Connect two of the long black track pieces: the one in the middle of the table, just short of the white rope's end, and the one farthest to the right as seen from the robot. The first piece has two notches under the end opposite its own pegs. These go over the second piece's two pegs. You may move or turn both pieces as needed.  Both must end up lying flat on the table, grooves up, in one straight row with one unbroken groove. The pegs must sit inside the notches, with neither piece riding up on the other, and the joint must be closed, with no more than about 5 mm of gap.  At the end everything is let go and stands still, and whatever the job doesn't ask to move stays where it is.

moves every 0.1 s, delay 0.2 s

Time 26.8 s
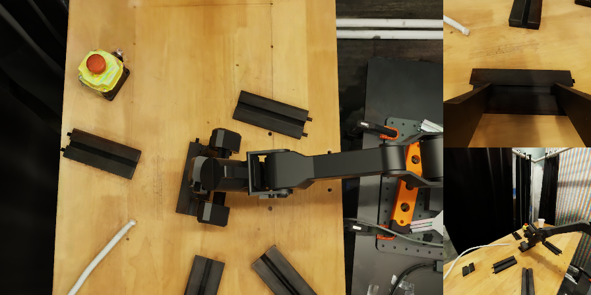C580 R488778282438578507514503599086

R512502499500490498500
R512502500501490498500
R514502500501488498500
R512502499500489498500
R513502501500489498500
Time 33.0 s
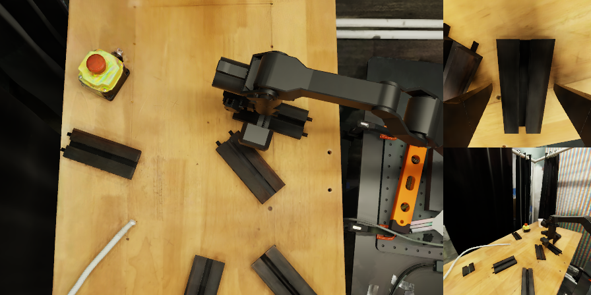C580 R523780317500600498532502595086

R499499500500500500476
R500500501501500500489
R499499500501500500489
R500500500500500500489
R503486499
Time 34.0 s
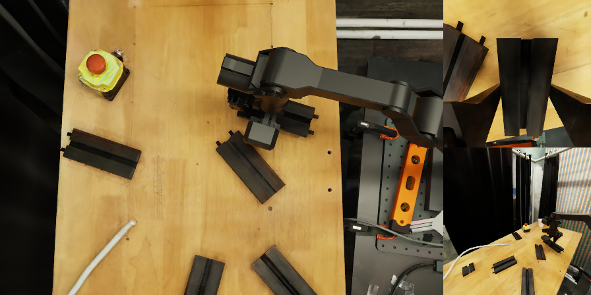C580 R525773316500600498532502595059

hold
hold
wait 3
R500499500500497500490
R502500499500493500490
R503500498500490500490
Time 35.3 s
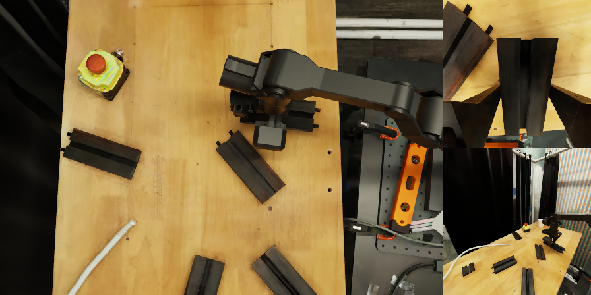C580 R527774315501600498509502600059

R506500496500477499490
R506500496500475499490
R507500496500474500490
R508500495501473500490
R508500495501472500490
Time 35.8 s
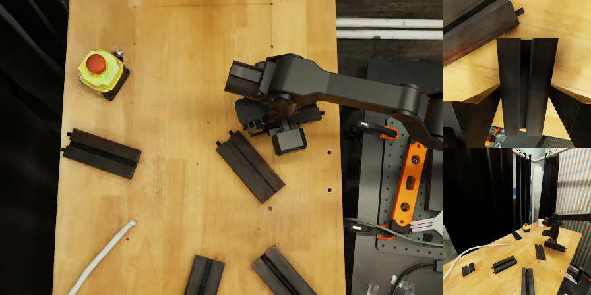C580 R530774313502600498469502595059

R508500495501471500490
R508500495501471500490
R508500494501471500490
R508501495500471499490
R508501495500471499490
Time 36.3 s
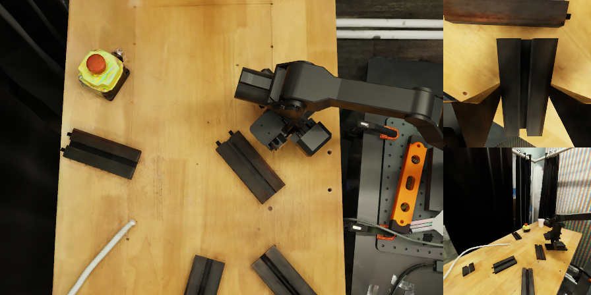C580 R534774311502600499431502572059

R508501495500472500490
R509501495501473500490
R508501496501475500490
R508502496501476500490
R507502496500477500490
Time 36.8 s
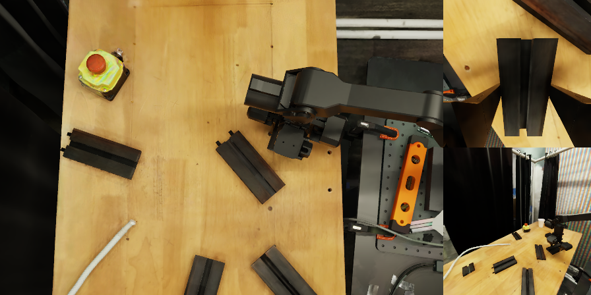C580 R538774309503600500404503527059

R507502497500479499490
R506501497500481499490
R506501497501484500490
R505501497500486500490
R503501498500489500490
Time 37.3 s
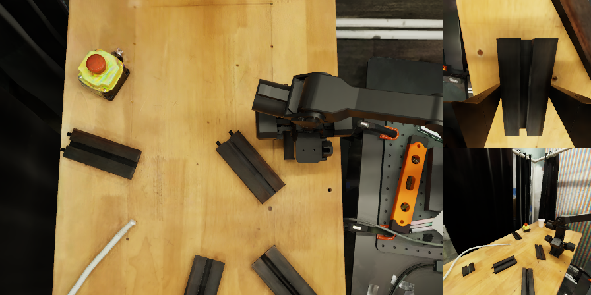C580 R541775308504600501400504495059

R502501499500492500490
R502500499500495500490
hold
hold
hold
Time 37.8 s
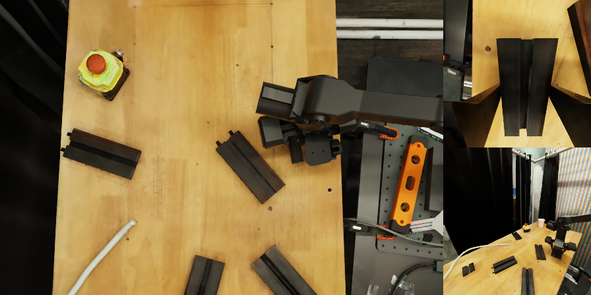C580 R542775307503600502402503481059

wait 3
R499506500
R498511500
R498509500
R499508500
R499509500
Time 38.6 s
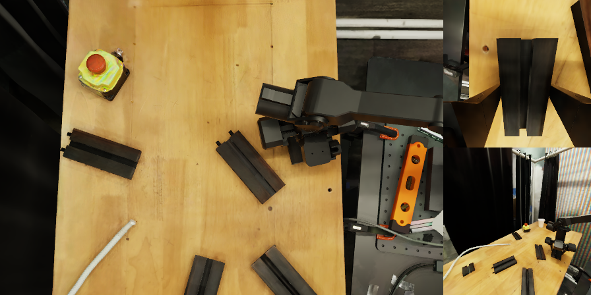C580 R542778307503600502402503481059

R500508499
R500504500
R500503500
R500503500500500500528
R500501500501500501528
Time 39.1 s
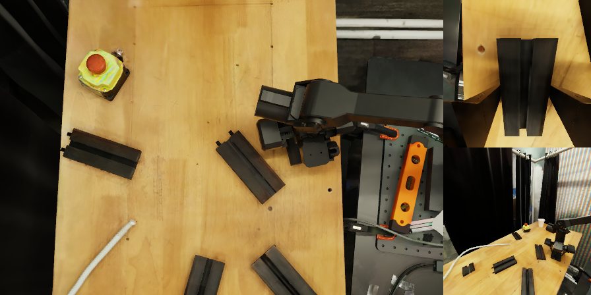C580 R542780307503600502402503481059

R501501500500500500520
hold
hold
hold
R500493500
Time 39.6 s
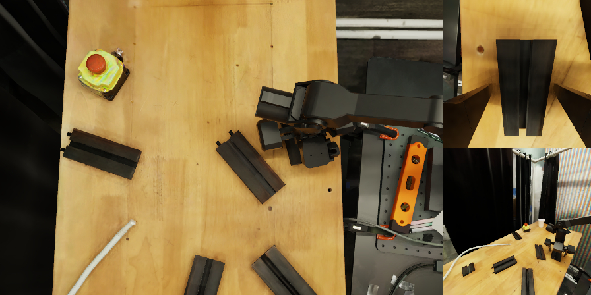C580 R542781307503600502402503480086

R500487500
R504479499
R510476498
R508485499
R502495500
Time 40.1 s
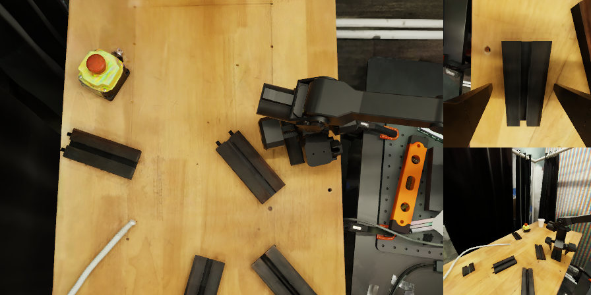C580 R544774307503600502402503480086

hold
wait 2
R495499496500497500500
R479497482500489500500
R464495466500480500500
R457497453500473500500
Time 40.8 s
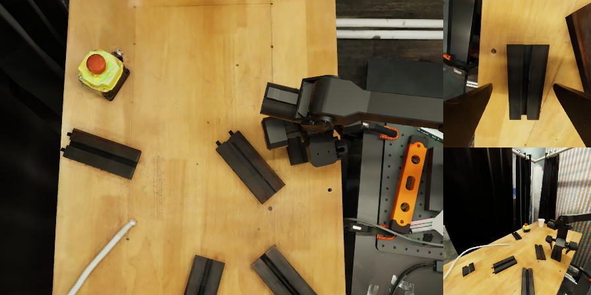C580 R542772305502600502403503478086

R459498447500472501500
R468500450500475500500
R481500466500484500500
R493500486500494500500
R499501498
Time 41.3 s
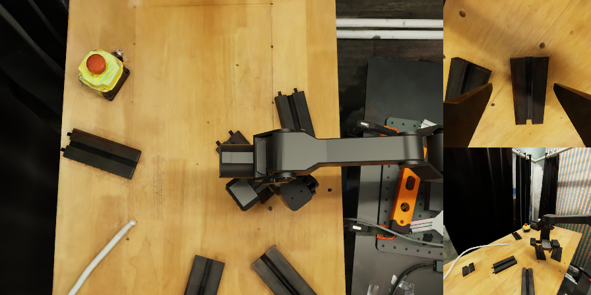C580 R523771281501600502422503437086

hold
hold
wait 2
R500506501
R499512501
R499514501
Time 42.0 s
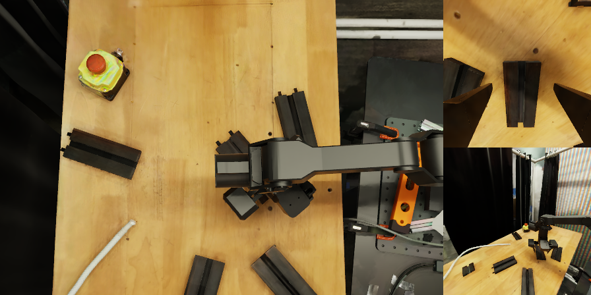C580 R522772281501600503422503437086

R500511501
R500509500
R500510500
R499510500
R500508500
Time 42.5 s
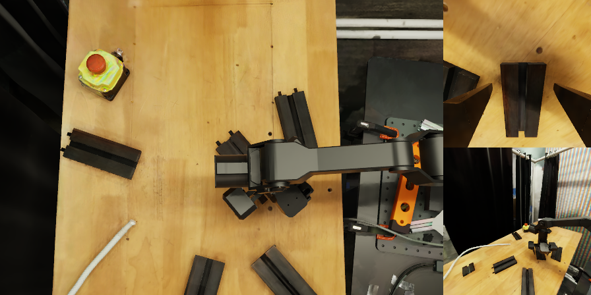C580 R522778281501600503422502438086

R500507500
R500503500500500500461
R501501500499500500461
R500500500499500500477
R500500500500499500489
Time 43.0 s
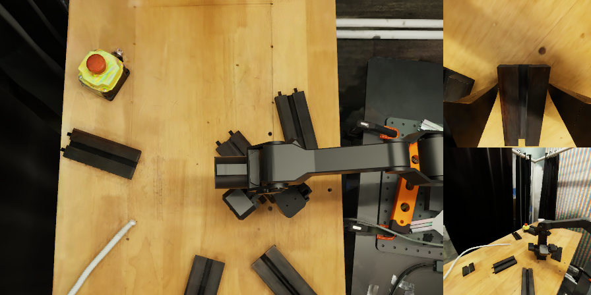C580 R522781281501600502422502438065

R500500500500500500489
R501500500500500499489
R505486499
R508473500
R506479500
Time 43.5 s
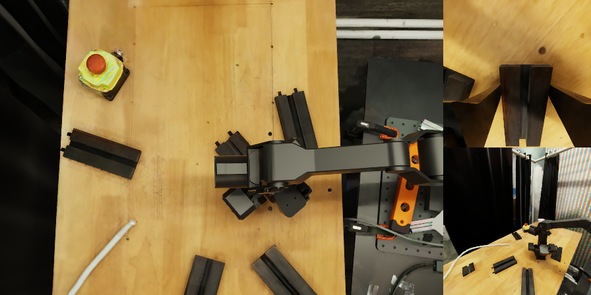C580 R522779281501600502422502437059

R502493500
hold
hold
hold
hold
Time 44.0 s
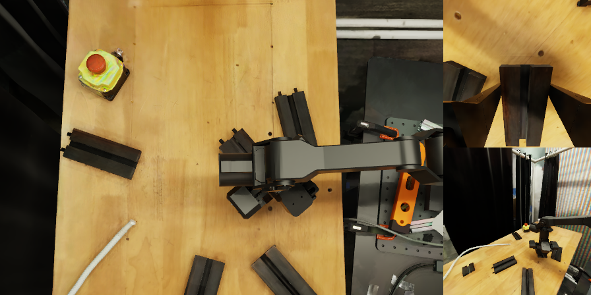C580 R524774281502600502422503437059

R499499508500502500490
R498500530500507500490
R497500559500513500490
R501501582500518500490
R509500595501521501490
R518501597501522500490
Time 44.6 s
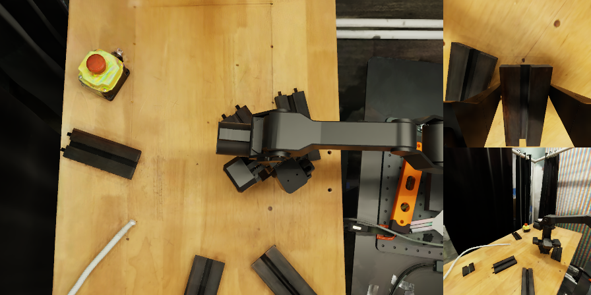C580 R524774297502600501415502448059

R524502589500521500490
R525501570500517500490
R517500543500510500490
R507501516500504500490
R501500502
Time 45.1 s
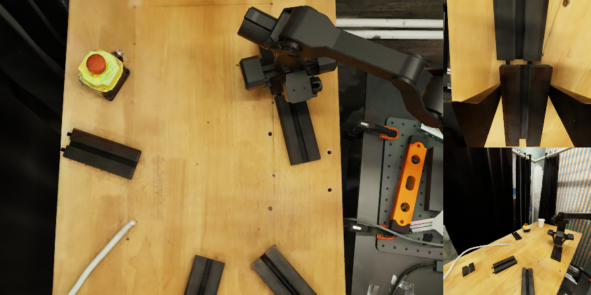C580 R534775339502600502402502479059

hold
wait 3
R499502500
R499504500
R499504501
R499505501
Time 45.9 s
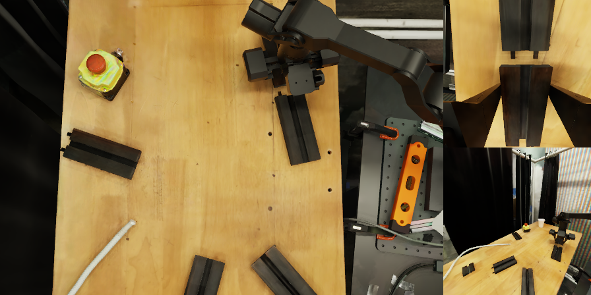C580 R535775341502600502402502481059

R500505501
R500505501
R500505500
R500504499
R500504500
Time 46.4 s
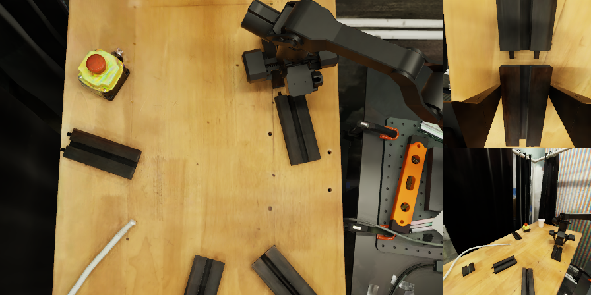C580 R535777341502600502402502481059

R500505501
R500505500
R501506500
R500503499
hold
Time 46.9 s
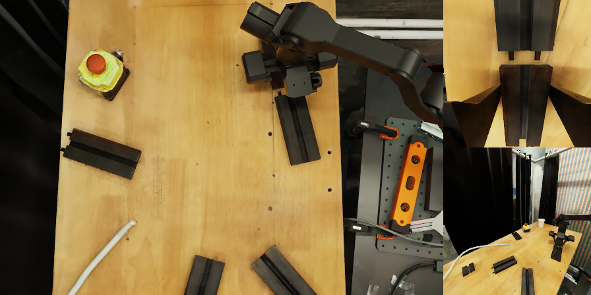C580 R535779341502600501402502481059

hold
hold
hold
hold
hold
hold
hold
R501499500
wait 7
R500502500
R500503499
R501502498
R501500497
R501500497
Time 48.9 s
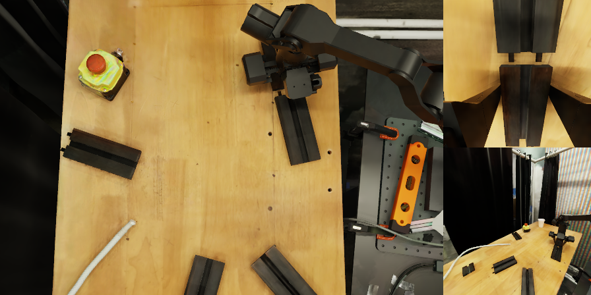C580 R535780341502600501402502481059

R501500497
R501500496
R501500496
R500500496
R501500496
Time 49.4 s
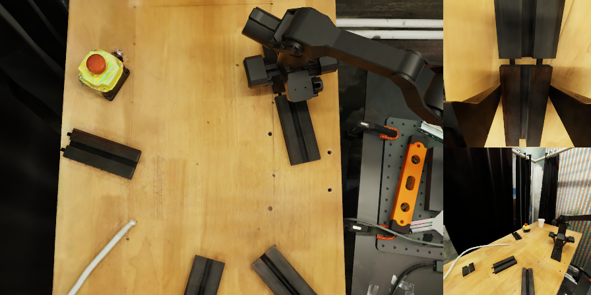C580 R536780339502600501402503481059

R500500495
R501500495
R501500496
R500500498
hold
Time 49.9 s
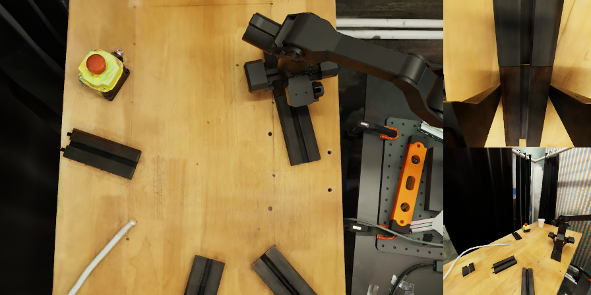C580 R536780336502600501402502481059

hold
hold
hold
R501500500500500500528
R500499500500499500528
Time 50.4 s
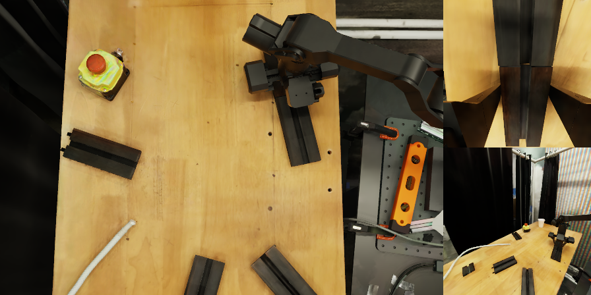C580 R536780336502600502402502481059

R500501499500499500520
hold
hold
hold
R501491500
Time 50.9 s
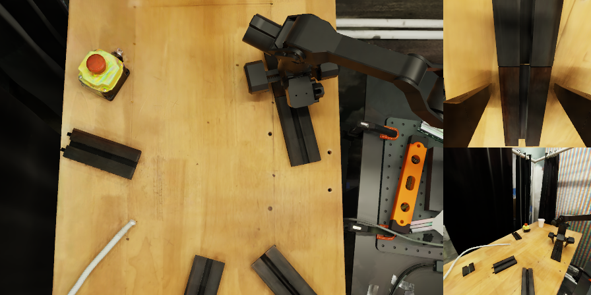C580 R536780336502600502402502481086

R501484500500501500500
R507474495
R514466491
R518464490
R519464490
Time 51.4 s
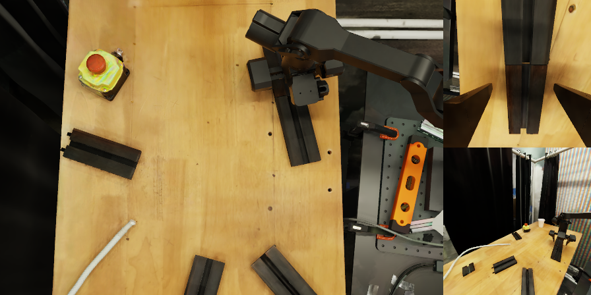C580 R538773335502600502402502481086

R511479494
R503493498
hold
hold
hold
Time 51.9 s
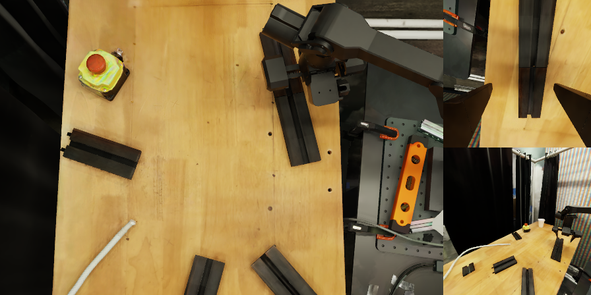C580 R543761332502600502402502481086

hold
hold
hold
hold
hold
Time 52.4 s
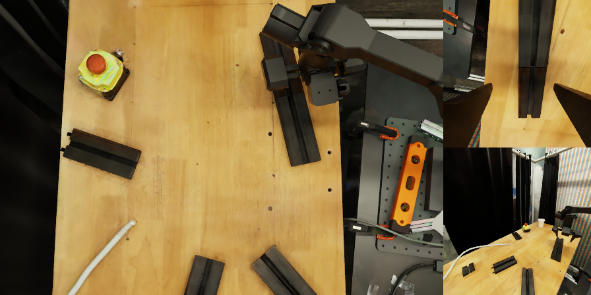C580 R543761332502600502402502481086

hold
hold
hold
hold
hold
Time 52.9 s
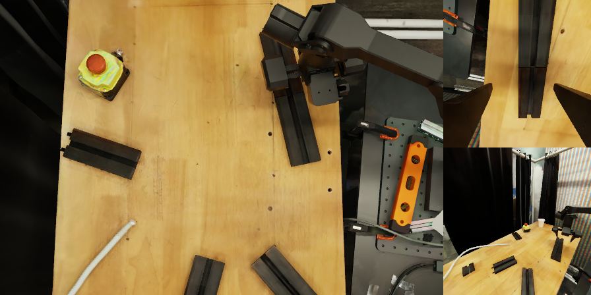C580 R543761332502600502402502481086

hold
hold
hold
hold
hold
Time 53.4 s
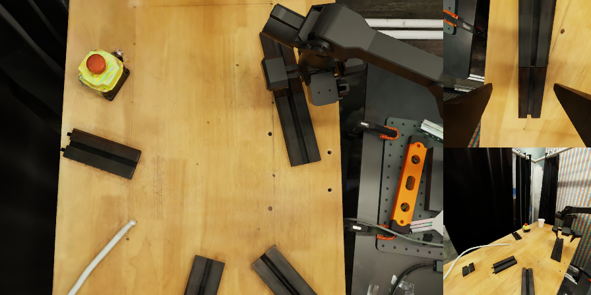C580 R543761332502600502402502481086

done
